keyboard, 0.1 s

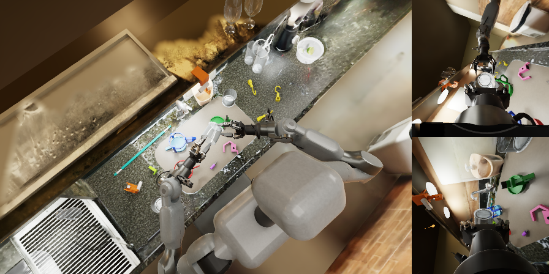R 68 1068 359, -96 27 9, 24 94 -25, 85. L 12 1069 307, 61 6 79, 23 94 -24, 78. Camera 1272, 0 96 29, 100 0 0

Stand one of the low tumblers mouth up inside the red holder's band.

R> d4 r1 L> x41
